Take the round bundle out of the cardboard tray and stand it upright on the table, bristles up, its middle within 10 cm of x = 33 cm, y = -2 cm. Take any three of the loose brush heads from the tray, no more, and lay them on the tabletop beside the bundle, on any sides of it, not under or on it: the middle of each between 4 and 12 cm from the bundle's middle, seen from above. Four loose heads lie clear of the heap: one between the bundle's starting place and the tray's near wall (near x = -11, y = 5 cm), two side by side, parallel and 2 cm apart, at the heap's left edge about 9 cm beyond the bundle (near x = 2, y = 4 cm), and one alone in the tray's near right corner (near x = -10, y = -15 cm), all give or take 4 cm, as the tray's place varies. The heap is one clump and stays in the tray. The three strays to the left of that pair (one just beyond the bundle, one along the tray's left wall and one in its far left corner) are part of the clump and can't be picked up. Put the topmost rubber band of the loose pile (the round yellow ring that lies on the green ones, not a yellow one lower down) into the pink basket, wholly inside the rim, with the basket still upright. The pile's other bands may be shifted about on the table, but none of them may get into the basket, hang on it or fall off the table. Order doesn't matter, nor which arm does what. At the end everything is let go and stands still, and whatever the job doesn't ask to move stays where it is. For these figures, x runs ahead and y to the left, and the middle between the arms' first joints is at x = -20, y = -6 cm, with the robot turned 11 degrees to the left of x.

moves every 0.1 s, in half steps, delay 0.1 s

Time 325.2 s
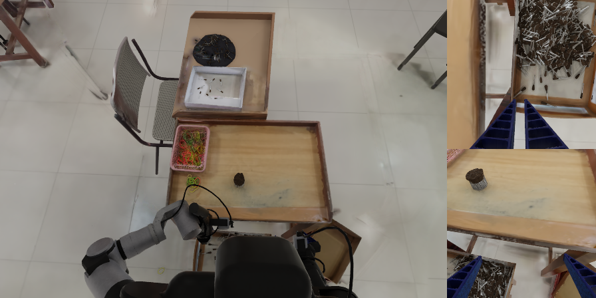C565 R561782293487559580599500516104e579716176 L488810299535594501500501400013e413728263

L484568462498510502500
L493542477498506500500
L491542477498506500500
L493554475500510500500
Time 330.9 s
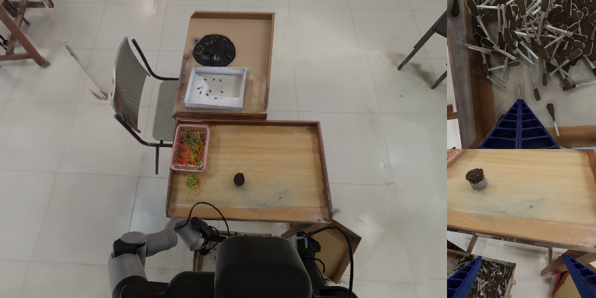C565 R561782293487559580599500516104e579716176 L487850291535594496487500401002e429733269

L496472498e479480514
L498458502e472474517
L500472504
L504490500
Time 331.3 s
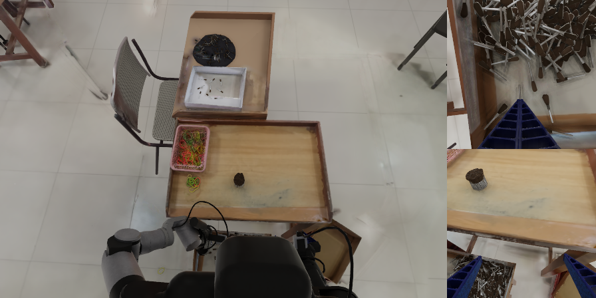C565 R561782293487559580599500516104e579716176 L486845291535594496488500401002e425730271

hold
hold
hold
L499472492500498500498
L496444482500496502498
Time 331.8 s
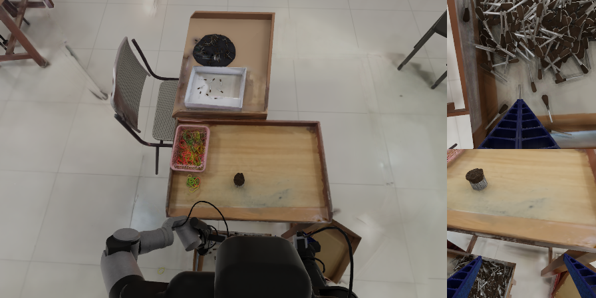C565 R561782293487559580599500516104e579716176 L486843291535594496488500401002e423729271

L510414495500494500498
L523394512500490498498
L532388539502490498498
L537392548502492498498
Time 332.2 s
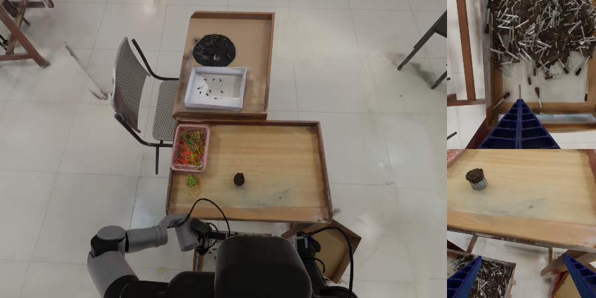C565 R561782293487559580599500516104e579716176 L488823292534594498496499400002e415721273

L540394556502492498498
L540398558502492498498e509474531
L551414567502490500498e530486535
L564428574502488498498
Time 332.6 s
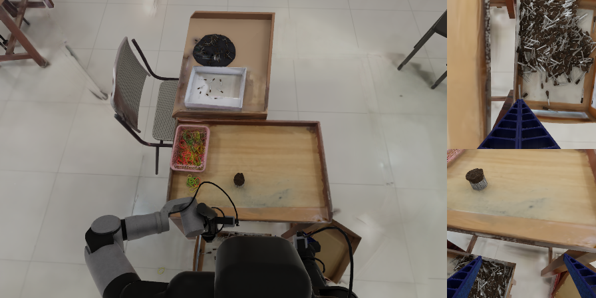C565 R561782293487559580599500516104e579716176 L495805302534594500502499400002e417716279

L562456570502492498498
L551480561502492500498
L548490553500492502498
L534490539
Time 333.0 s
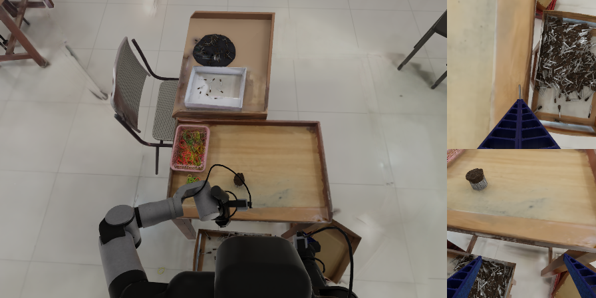C565 R561782293487559580599500516104e579716176 L508797316534594503509500400002e428715287

L537496540500496500498
L543502546500494500498
L552500553502494500498
L534500539
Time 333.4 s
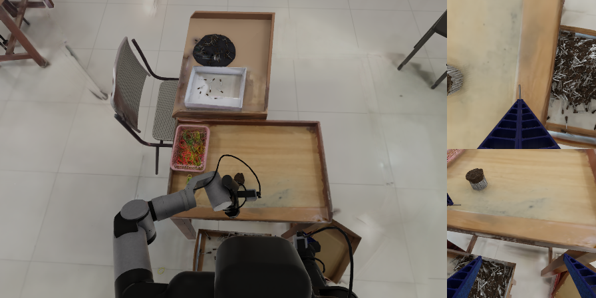C565 R561782293487559580599500516104e579716176 L515797324534594504512500401002e438715291

L534506537500496500498
L539514540500494500498
L538512538500494500498
L528510531
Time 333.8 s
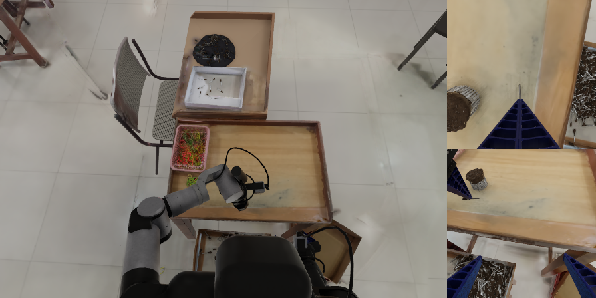C565 R561782293487559580599500516104e579716176 L523799331533594505515500401002e449714293

L521508526500496500498
L514512519
L509516511
L509514507
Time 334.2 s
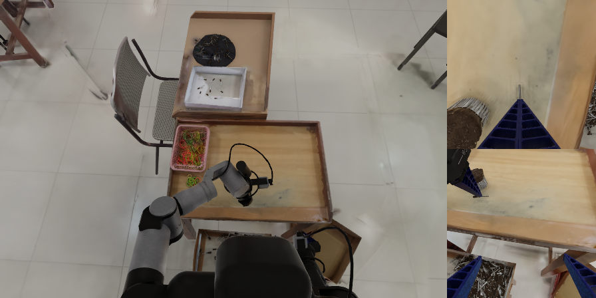C565 R561782293487559580599500516104e579716176 L526802336533594506517500401002e457714293

L507510507
L507508507
L507508505
L507508505
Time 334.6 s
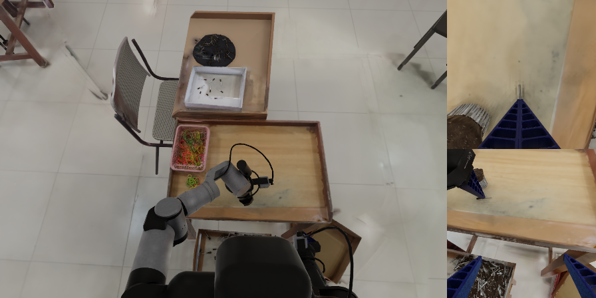C565 R561782293487559580599500516104e579716176 L527804337533594506517500401002e461715292

L507508505
L506504503
L504500502500500498514
L502498502500500498511
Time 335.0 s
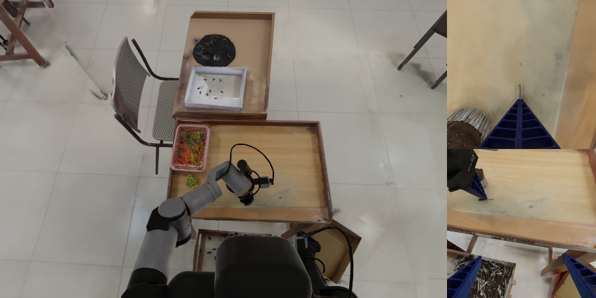C565 R561782293487559580599500516104e579716176 L528806337533594505517500401003e463715291

L500500502500500500507
hold
hold
hold
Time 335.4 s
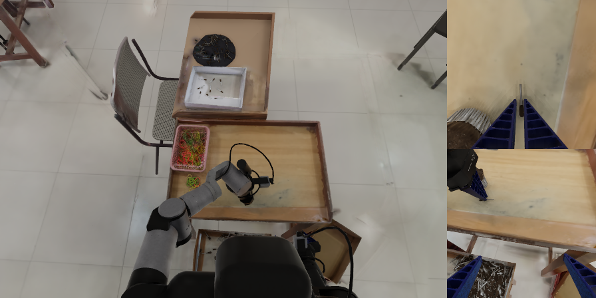C565 R561782293487559580599500516104e579716176 L528805338533594505517500401012e461714292

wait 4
L499476490
L496454478500502500500
L478458462
L464474450502504500500
L458482444500506500500
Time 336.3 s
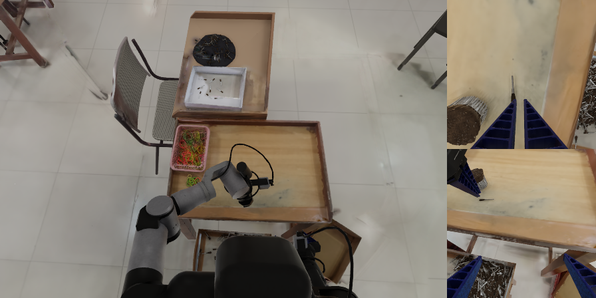C565 R561782293487559580599500516104e579716176 L525798333533594506517500401012e453714293

L460488444
L452496447
L450502443
L470502465
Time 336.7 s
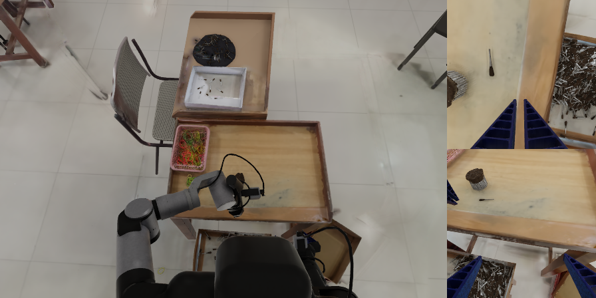C565 R561782293487559580599500516104e579716176 L516796322534594505515500401012e438714291

L472506463500504500500
L459508454
L448512443498502500500
L456520444498504500500
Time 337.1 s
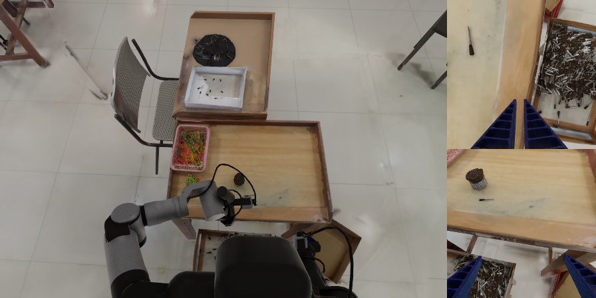C565 R561782293487559580599500516104e579716176 L508797314534594505513500401012e428715287

L458532448
L460536446e461524458
L465546452500502500500e469528457
L471554455
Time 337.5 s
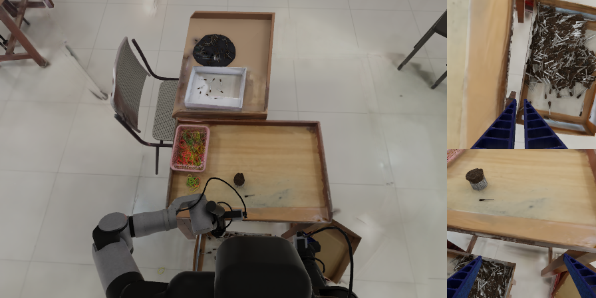C565 R561782293487559580599500516104e579716176 L500803304534594504511501401012e420718280

L471558457498502500500
L474560461
L476562466498502502500
L478564466
